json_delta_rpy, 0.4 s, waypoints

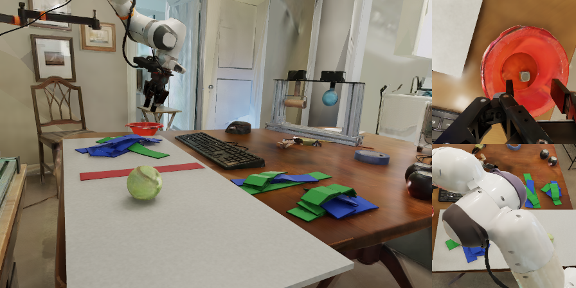R 508 519 122, -27 15 -95, -31 92 24, 47. Camera 199 -654 249, 46 86 -22, 89 -46 5

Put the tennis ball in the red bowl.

{"arm": {"position": {"x": -60.0, "y": -188.8, "z": 6.7}, "rotation": {"roll": -3.0, "pitch": -4.1, "yaw": -2.2}, "grip": 0.99}}
